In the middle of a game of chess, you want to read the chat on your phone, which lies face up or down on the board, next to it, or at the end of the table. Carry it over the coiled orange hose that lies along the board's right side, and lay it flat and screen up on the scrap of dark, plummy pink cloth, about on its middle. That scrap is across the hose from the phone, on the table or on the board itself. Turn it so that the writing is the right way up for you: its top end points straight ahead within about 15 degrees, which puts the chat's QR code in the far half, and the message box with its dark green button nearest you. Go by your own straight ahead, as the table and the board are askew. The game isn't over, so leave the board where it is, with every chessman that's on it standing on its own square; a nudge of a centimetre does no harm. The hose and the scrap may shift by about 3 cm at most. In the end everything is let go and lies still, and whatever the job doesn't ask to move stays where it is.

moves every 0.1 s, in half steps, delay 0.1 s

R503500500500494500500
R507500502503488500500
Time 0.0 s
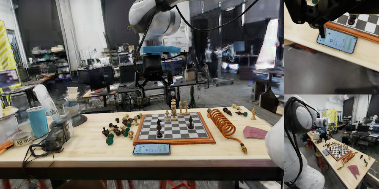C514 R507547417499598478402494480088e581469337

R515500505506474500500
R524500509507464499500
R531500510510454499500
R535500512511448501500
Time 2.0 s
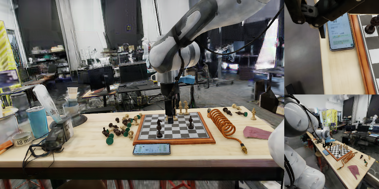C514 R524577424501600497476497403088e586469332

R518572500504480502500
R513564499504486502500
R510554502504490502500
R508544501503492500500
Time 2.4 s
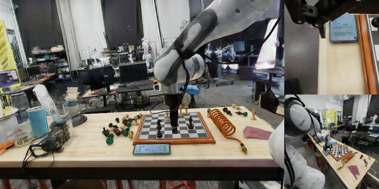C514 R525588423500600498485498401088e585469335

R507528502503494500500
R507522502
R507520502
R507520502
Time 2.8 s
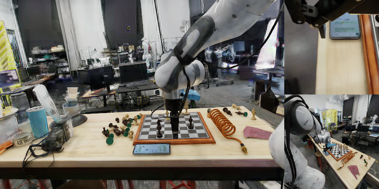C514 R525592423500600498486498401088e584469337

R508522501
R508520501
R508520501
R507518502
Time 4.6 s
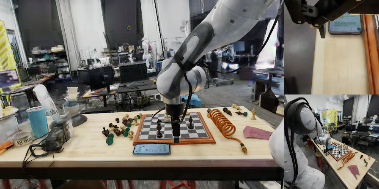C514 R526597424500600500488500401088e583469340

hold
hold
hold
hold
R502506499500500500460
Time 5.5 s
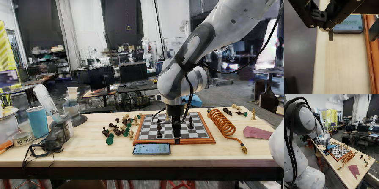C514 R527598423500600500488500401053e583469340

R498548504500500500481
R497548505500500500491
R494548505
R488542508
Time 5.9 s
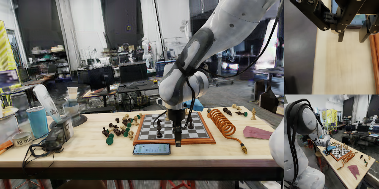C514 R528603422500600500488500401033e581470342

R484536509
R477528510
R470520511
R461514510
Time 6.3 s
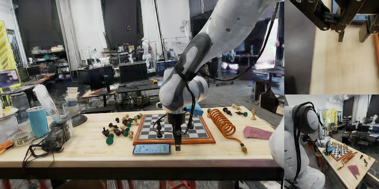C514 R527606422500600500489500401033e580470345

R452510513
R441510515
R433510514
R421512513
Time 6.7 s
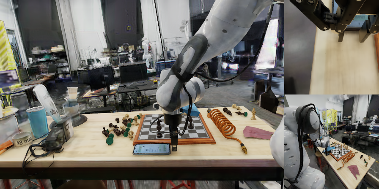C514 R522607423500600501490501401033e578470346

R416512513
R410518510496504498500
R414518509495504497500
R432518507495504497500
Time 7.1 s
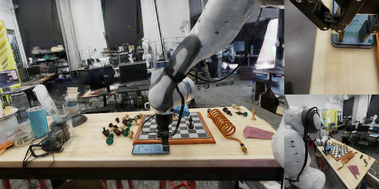C514 R511606424499600502490502401033e575471349

R442518506495504497500
R449518505493504495500
R500500500500500500500
R500500500
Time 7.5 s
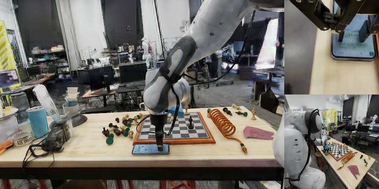C514 R508606424498600503491503400033e574472351

R510500499
R508500501
R506500500
R506500500
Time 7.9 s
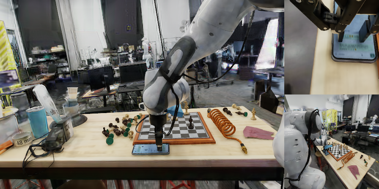C514 R508605424499600503491503400033e574472351

R504502502
R504502502
hold
hold
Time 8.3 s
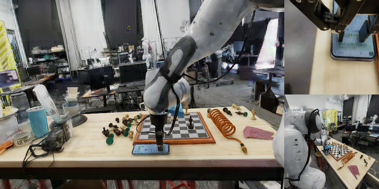C514 R509606424499600503490503400033e574472351

hold
R496500498
hold
hold
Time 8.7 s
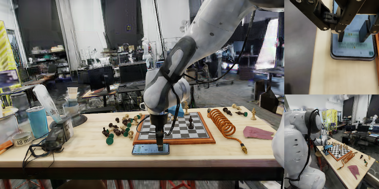C514 R508606424499600503491503400033e574472351

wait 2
R502496499
R503494500
R514486498
R526478499
R544474496496502498500
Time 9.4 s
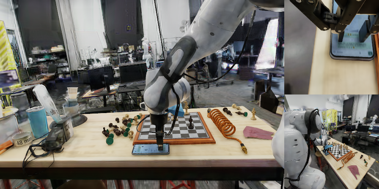C514 R509605425499600503491503400033e574472350

R561472491496504498500
R572478488493504498500
R573486486493504498500
R556490485493502498500
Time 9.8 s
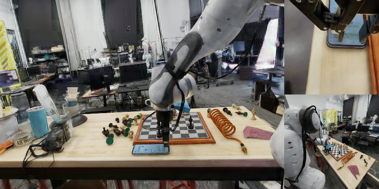C514 R518602425500600503489503401033e578471347

R543502486493502498500
R533510487493502501500
R523512487493502501500
R516514491
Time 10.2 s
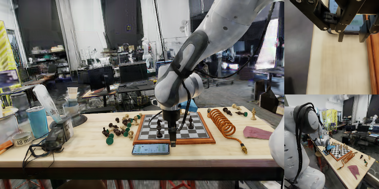C514 R524603424501600501489501401033e579470345

R506516495
R500516497
R497520500
R494524502
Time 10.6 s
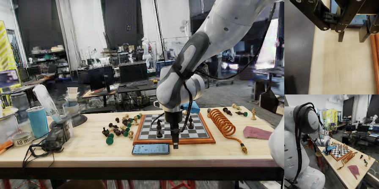C514 R525605423501600500489500401033e579470345

R493522504
R493522504
R492518507
R494516505
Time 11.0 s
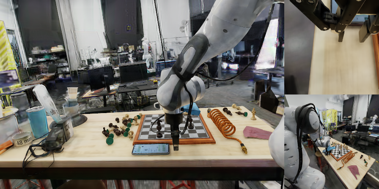C514 R525607423501600500489500401033e579470346

R494512505
R494510505
R494508505
R494508505
R494508505
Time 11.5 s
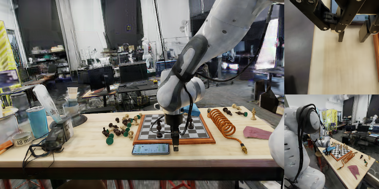C514 R525607423501600500489500401033e579471347

R494506502
R494504502
R493500501
R493498501
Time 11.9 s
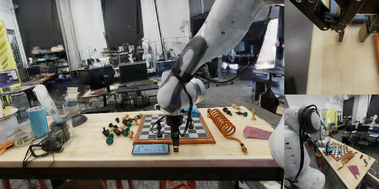C514 R525609423500600499488499401033e578471348

R494496502
R498498501
hold
hold
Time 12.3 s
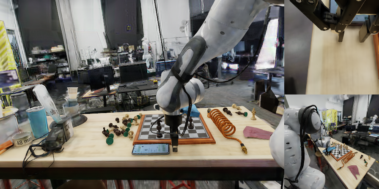C514 R524608424500600500488500401033e578471348

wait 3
R497500500
R494500500
R489502499
R483502499
R479502500
R476502500
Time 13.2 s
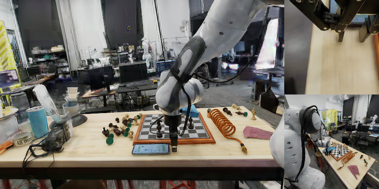C514 R523608424500600499489499401033e578471349

R470502500
R467502499
R462500499
R458502497
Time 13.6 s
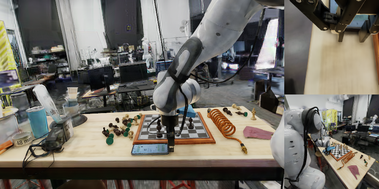C514 R519609425499600500490500401033e576472350

R455502497
R455502497
R455502497
R456502499499504496500
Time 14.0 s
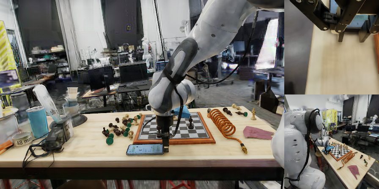C514 R514609425498600500489500401033e574472352

R456502499500504494500
R457502500500504494500
R457502500500502494500
R460502500500502494500
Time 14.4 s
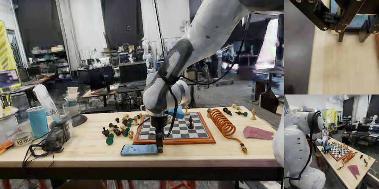C514 R507608425498600500489499401033e572473354

R472502501499502493500
R476502500499502493500
R479502500500502494500
R479502500
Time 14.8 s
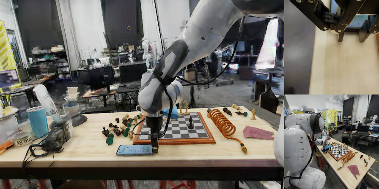C514 R503609425498600499488499401033e570474356

R485502498
R485502498500502494500
R483502499500502494500
R485502498500502494500
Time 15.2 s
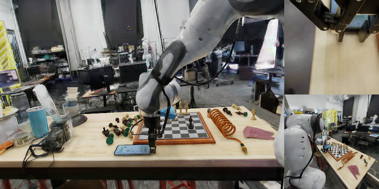C514 R500609425498600499488499401033e569475357

R486502499500502494500
R489502499502502493500
R493502498502500493500
R496502495500500494500
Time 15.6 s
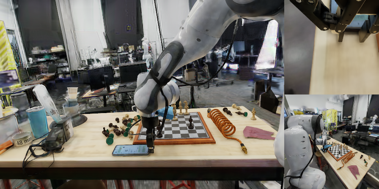C514 R499609426498600499488499401033e568475358

R499502496
R499502496
R499502496
hold
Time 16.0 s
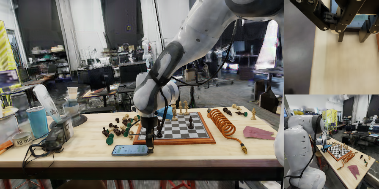C514 R498609425499600499489499401033e568475358

hold
hold
R504502502
R504502502
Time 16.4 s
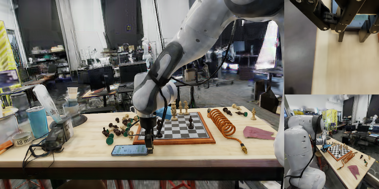C514 R498609425500600499488499401033e568475358

R504502502
R504502502
R504502502
R504496502
R506492500
R503476500
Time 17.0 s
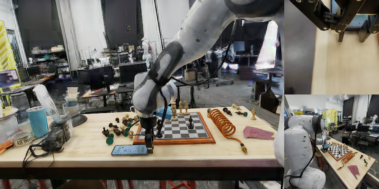C514 R498609425500600499488499401033e568475358

R500460500
R480442502
R463428503
R439430503501500502540
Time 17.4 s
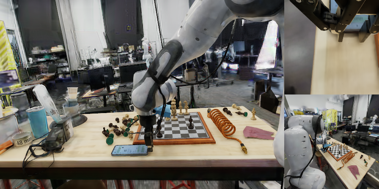C514 R496605426501600498488499401033e568475358

R420440503501500502540
R436460500501500502540
R426478504501500502540
R425492505500500500532
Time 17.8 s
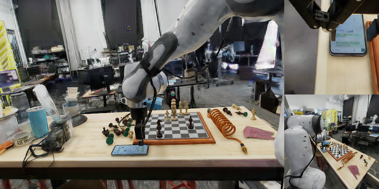C514 R488598427500600499488499401062e567476358

R433496509500500500521
R434500507500500500512
R440502508
R444502506
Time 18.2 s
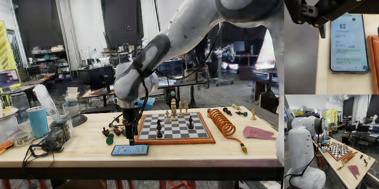C514 R479598428500600499488499401088e563478362

R450500504
R459502502
R466502501
R470502500
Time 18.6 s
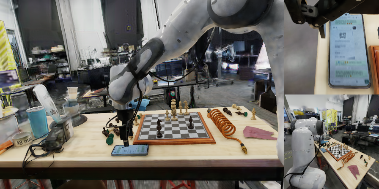C514 R473599429500600499487499401088e559481365

R472502498
R475500498
R477502499
R480502496
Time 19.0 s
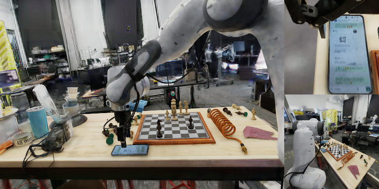C514 R471600429500600499487499401088e558482367

R485500495
R488498495
R490494495
R490492495
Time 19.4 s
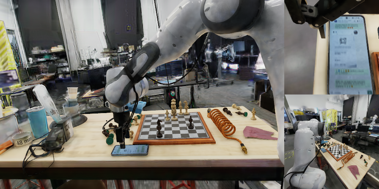C514 R470602429500600499487499401088e557483367

R490492495
R492492494
R493494495
R497496497
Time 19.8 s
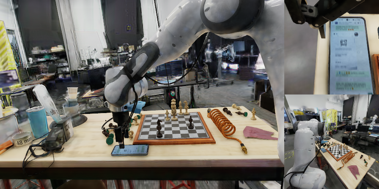C514 R468601429500600499488499401088e557483367

hold
R505498503
R505498503
R504498502
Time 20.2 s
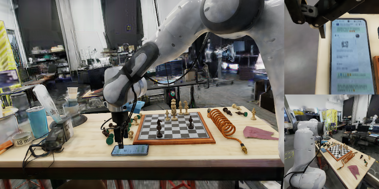C514 R468601429500600499488499401088e556483367

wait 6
R503504500
R501510502
R501522502
R501534502
R501536502
R498540501
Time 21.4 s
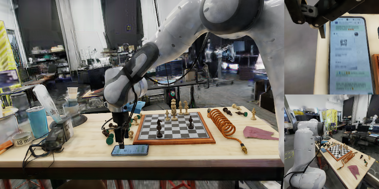C514 R469602429501600499488499401088e556483367

R495540504
R493538504
R490536504
R490536504
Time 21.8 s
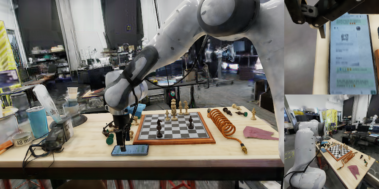C514 R470605429502600498488499401088e555484368

R490532504
R490530504
R490528504
R490524504
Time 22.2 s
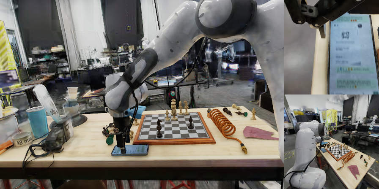C514 R470608429502600498488499401088e554485369

R490522504
R490518504
R491518505
R493516504
R493516504
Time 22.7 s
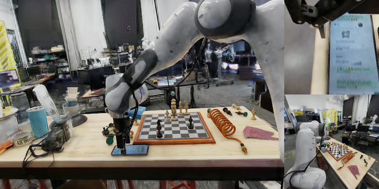C514 R469608429502600499488499401088e554486370

R493516501
R496512501
R497506500
hold
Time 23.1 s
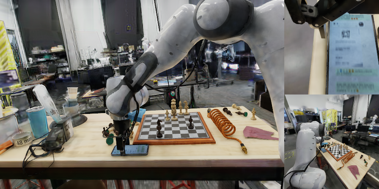C514 R469611429500600499488499401088e554486370

hold
hold
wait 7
R500496500500500500460
R500496500500500500460
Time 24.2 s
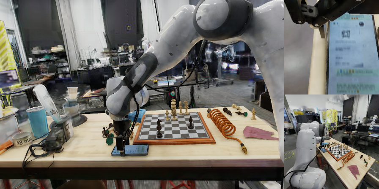C514 R468611429500600499488500401085e553486370

R500496500500500500460
R502498499500500500460
R502498499500500500460
R502498499500500500460
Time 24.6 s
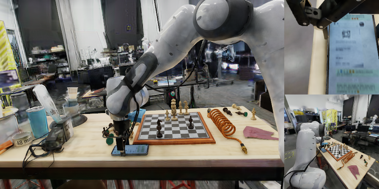C514 R468611430500600500488500401079e554486370

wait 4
R502486499
R502476499
R502448499
R503424497
R505414496
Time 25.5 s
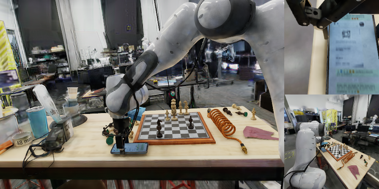C514 R468606430500600501488501401079e555485369

R503414495
R502440496
R500468494493500498490
R499490493492500499490
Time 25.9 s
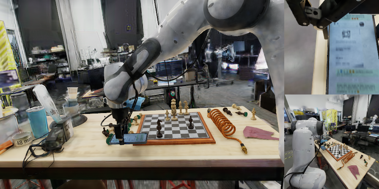C514 R469595430500600503488503401079e558482365

R498500494492502499490
R496502495493502501490
R495502497493502501490
R493500498493500501490
